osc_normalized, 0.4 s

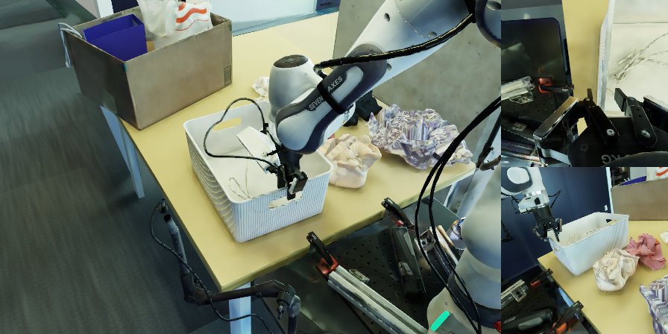R 430 171 150, -2 -1 -100, 100 -2 -2, 42. Camera -217 604 878, 68 -35 -65, -46 -89 0

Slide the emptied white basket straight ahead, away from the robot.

[0.003, -0.002, 0.005, 0.008, -0.002, -0.006, 0.99]
